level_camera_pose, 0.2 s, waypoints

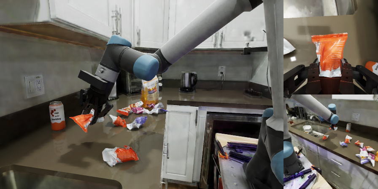R -192 202 522, -41 91 -7, -86 -37 35, 35. Camera 321, 0 21 98, 100 -1 0
R452550381459591493414463535035

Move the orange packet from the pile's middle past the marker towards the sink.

R451549376459591491412463530000
